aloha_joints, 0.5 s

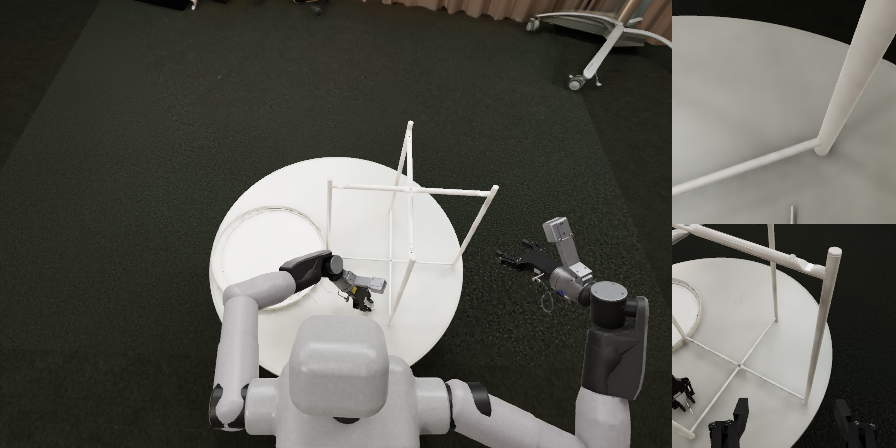R joints -59 64 92 -114 58 61 49, 364 -423 482, 75 33 -58, 40 -92 -1, 70. L joints -64 9 110 -53 -36 0 -47, 383 -93 14, -21 -54 -82, -93 37 -1, 24. Camera -93 19 1376, 51 0 -86, 0 -100 0
[-1.114, 0.152, 1.919, -0.930, -0.633, 0.005, -0.812, 0.34, -1.034, 1.123, 1.609, -1.985, 1.020, 1.064, 0.855, 1.00]

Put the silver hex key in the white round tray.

[-1.107, 0.139, 1.924, -0.903, -0.636, -0.006, -0.821, 0.00, -1.034, 1.123, 1.609, -1.985, 1.020, 1.064, 0.855, 1.00]
